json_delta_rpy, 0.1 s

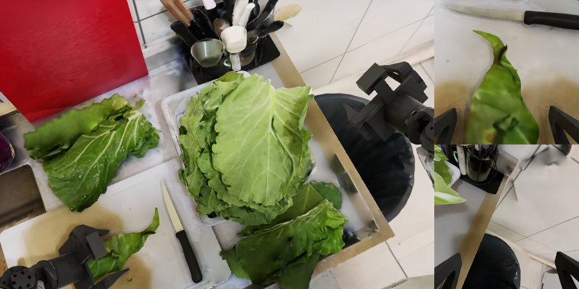R 442 -241 235, 79 3 -61, 32 -87 38, 89. L 384 313 30, 8 -74 -67, -99 -12 2, 89. Camera 206 157 1009, 30 -13 -95, -39 -92 0

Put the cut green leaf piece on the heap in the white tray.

{"left": {"position": {"x": -2.3, "y": 3.6, "z": 3.1}, "rotation": {"roll": 3.1, "pitch": 0.6, "yaw": -0.8}, "grip": 1.00}}
